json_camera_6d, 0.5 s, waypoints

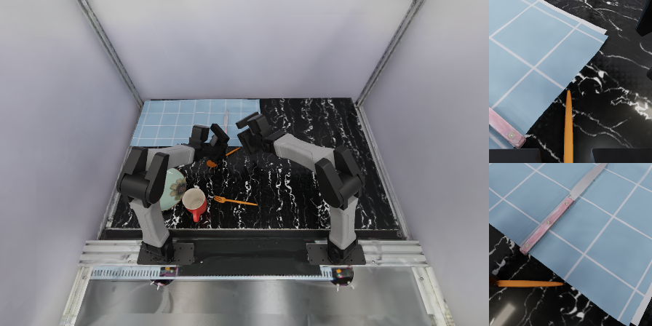R 25 -62 946, -40 -13 91, 81 -51 29, 44. L -97 -31 995, 61 -7 79, 60 69 -40, 5. Camera 853, -1 -51 -86
{"right": {"position": [0.025, -0.062, 0.946], "rotation": [-0.427, -0.850, -0.308, 0.810, -0.511, 0.287], "gripper": 0.044}, "left": {"position": [-0.097, -0.031, 0.995], "rotation": [0.516, -0.719, -0.466, 0.600, 0.692, -0.401], "gripper": 0.005}}

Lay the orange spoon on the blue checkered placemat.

{"right": {"position": [0.021, -0.019, 0.876], "rotation": [-0.593, -0.619, -0.514, 0.435, -0.784, 0.442], "gripper": 0.037}, "left": {"position": [-0.098, -0.049, 0.941], "rotation": [0.517, -0.664, -0.540, 0.562, 0.739, -0.371], "gripper": 0.000}}
